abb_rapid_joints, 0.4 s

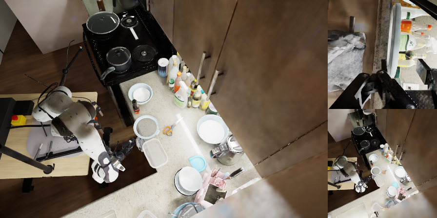R joints -38 47 -14 -123 86 82 -84, 452 -167 17, 67 74 -7, -1 11 99, 50. Camera 629 -678 1432, 3 47 -88, 100 -7 0
MoveAbsJ [-37.8,47.1,-14.3,-123.3,86.2,81.8,-83.7], vmax, fine, tool0;
g_MoveTo 50.4;

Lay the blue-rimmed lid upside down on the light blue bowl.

MoveAbsJ [-40.2,51.0,-12.4,-119.5,85.3,78.8,-79.5], vmax, fine, tool0;
g_MoveTo 50.3;
